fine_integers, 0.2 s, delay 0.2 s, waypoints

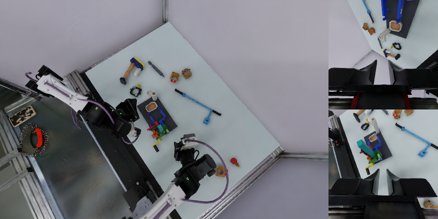R 292 -174 182, 28 81 -52, 89 -42 -17, 22. L 223 102 228, 65 6 -75, -75 13 -64, 36. Camera 217 -169 955, 15 21 -97, 81 -59 0
29163,-17431,18244,-19920,-11273,-9664,2184,22330,10208,22784,-16718,18727,-5618,3575

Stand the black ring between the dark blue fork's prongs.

27156,-22767,19244,-23106,-4327,-9356,2286,21794,18000,23784,-23575,14152,-2969,3628
